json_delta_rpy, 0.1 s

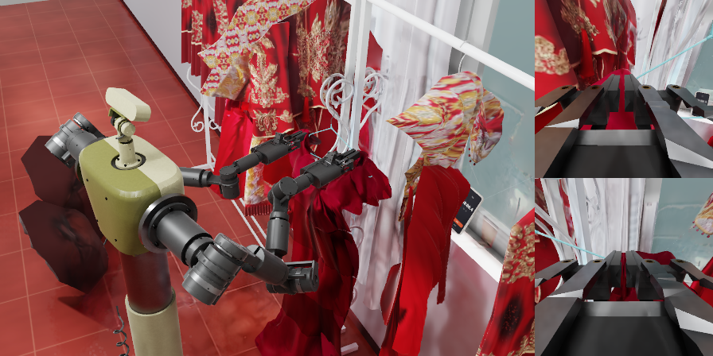R 793 -144 1262, 100 0 5, 0 -100 3, 6. L 789 108 1224, 100 1 5, 1 -100 9, 6. Base. Camera -488 -1230 2298, 53 63 -56, 77 -64 0

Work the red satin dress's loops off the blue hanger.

{"right": {"grip": 0.00}, "left": {"position": {"x": 0.5, "y": 0.5, "z": 0.8}, "rotation": {"roll": -0.4, "pitch": 0.0, "yaw": 0.0}, "grip": 0.00}}
